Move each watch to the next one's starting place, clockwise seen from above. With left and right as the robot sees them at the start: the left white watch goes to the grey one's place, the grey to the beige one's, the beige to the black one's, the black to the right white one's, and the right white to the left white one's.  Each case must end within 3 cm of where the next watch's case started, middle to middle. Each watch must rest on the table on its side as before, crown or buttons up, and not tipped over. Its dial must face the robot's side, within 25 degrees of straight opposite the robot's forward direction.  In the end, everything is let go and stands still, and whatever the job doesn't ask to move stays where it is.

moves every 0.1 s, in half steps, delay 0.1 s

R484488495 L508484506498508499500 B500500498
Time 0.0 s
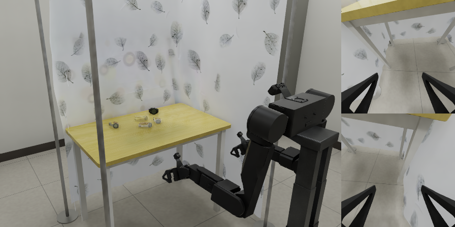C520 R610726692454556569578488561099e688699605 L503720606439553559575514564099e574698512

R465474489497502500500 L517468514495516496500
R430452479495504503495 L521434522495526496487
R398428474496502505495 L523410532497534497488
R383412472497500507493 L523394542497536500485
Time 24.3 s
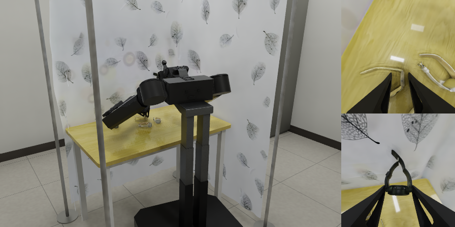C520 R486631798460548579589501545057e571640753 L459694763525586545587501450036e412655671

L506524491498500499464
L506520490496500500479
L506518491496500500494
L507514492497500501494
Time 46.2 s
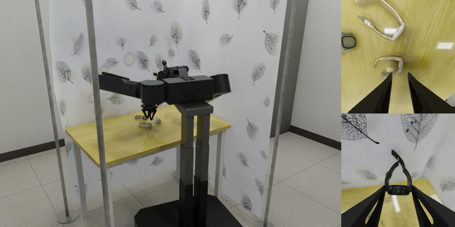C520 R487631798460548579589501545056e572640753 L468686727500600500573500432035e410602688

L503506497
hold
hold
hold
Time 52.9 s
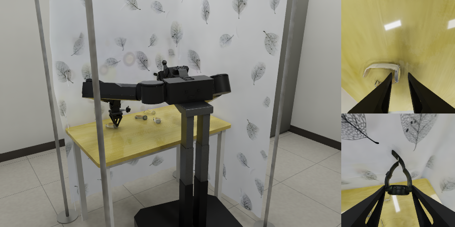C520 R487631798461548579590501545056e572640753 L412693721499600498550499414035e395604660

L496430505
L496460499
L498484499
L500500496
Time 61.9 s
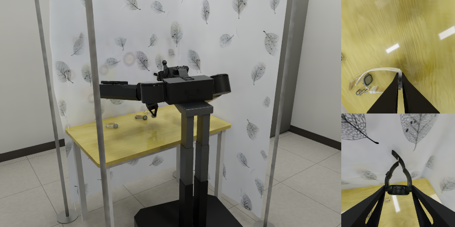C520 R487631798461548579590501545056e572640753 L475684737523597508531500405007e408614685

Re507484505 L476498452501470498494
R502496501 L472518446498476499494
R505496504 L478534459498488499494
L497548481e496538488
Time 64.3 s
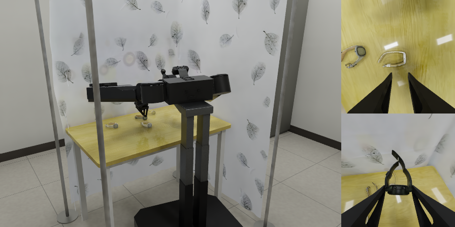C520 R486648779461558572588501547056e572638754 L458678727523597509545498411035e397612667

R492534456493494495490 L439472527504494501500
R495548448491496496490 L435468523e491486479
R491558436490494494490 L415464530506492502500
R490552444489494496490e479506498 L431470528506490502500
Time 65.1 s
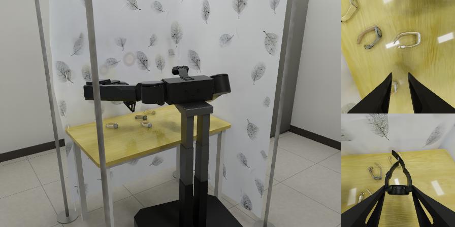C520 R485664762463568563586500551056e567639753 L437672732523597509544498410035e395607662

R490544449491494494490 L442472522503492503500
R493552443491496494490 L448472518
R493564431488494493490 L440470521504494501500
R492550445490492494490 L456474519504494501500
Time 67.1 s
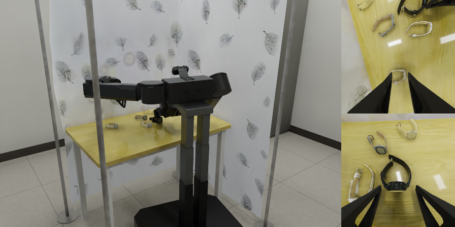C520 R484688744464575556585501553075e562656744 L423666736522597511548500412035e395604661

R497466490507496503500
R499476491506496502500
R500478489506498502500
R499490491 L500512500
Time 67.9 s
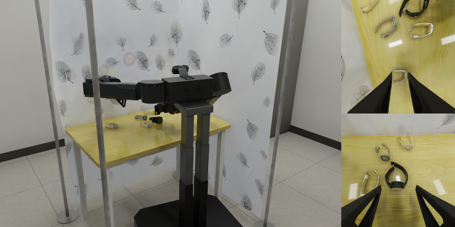C520 R485680743460569561584500554075e560650747 L423665737522597513548501412035e395603661

R503496488500500500500 L499514493
R501488492 L500508494
R504502491 L502518490
R502494494 L506506491
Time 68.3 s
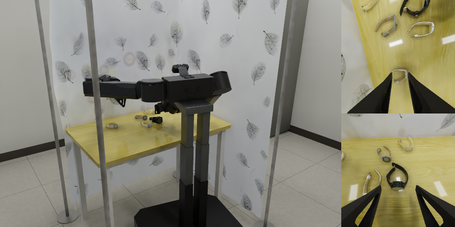C520 R485678742459567562584501555075e560650746 L422665737521597514548502412035e395602661

R501490496 L505504493
R502494494500500500500 L503512493
R502492494 L503506493
R504500491 L503516493
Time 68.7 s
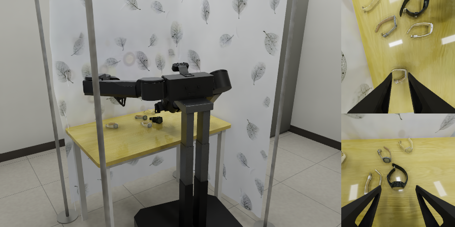C520 R485676742459567562584501555075e560648746 L422664737522597513548501412035e395600661

R503498493 L505512493
R501498492 L505512493
R501498492 L505512493
R501500492 L505512493
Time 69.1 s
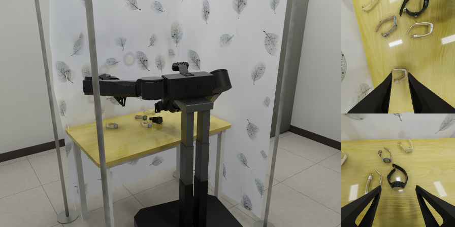C520 R485675742459567562584501555075e560648746 L422664737521597513548501412035e395600661

R501502492 L505514493
R501502492 L505514493
R501502492 L505514493
R501502492 L505514493
R500502494 L504512495
R500502494 L503506497
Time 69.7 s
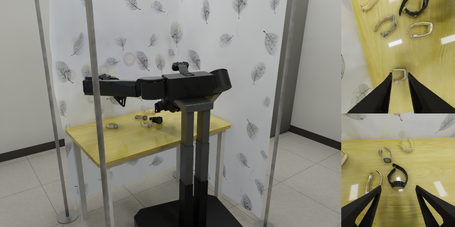C520 R485675741459567562583501555075e560648746 L422665736522597512548500412035e395600661

hold
hold
hold
hold
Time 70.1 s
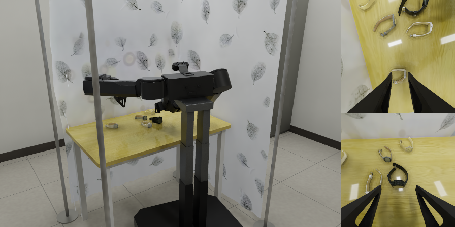C520 R485676741459567561583501555075e560648746 L422665736522597512548500412035e395600661

hold
hold
hold
hold
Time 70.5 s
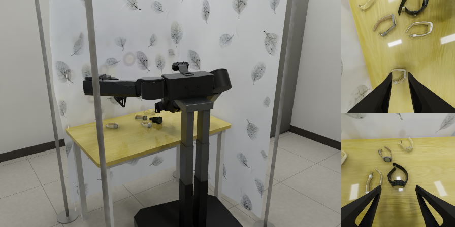C520 R485676741459567561583501555075e560648746 L422665736522597512548500412035e395600661

hold
hold
hold
hold
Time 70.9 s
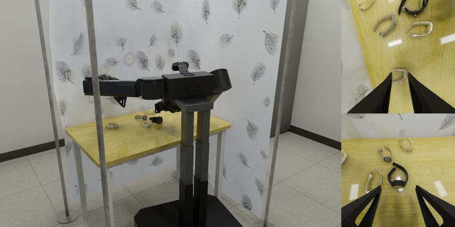C520 R485676741459567561583501555075e560648746 L422665736522597512548500412035e395600661

hold
hold
hold
hold
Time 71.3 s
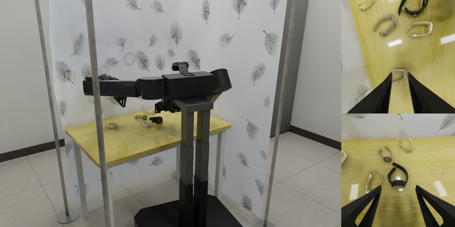C520 R485676741459567561583501555075e560648746 L422665736522597512548500412035e395600661

done
